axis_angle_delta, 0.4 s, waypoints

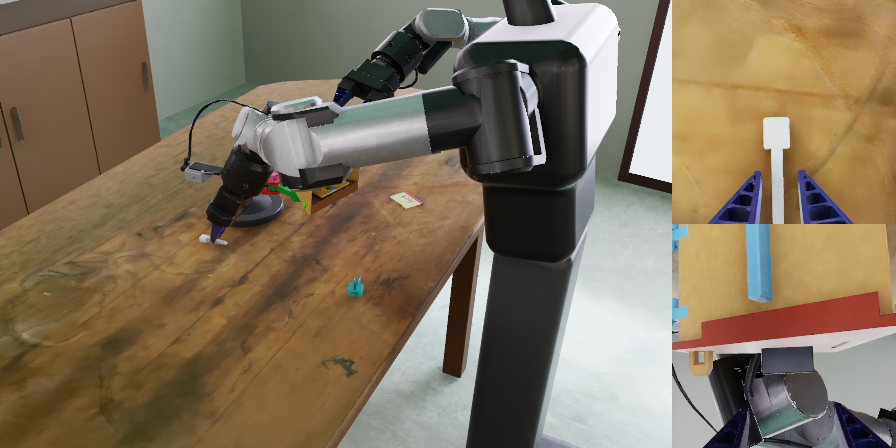R 373 -37 243, 24 83 -50, -97 23 -9, 47. L 562 158 17, 50 7 -87, 14 -99 0, 22. Camera -241 1130 788, 40 -76 -51, -88 -47 0

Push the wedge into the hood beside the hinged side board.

right rotation: 0.32 -0.85 -0.41 0.1; gripper: 4.7
left position: 0.2 0.1 -0.2; rotation: -0.24 0.31 0.92 0.1; gripper: 0.0
